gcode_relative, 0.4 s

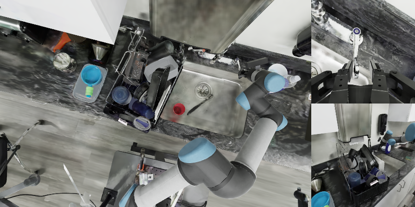R 868 -295 99, 45 5 -89, 46 -87 18, 31. Camera 455 127 1048, 11 2 -99, 25 -97 0

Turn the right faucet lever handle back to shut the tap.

G91 G1 X13.1 Y-14.3 Z0.4 A-0.1 B0.1 C13.1 S30.6
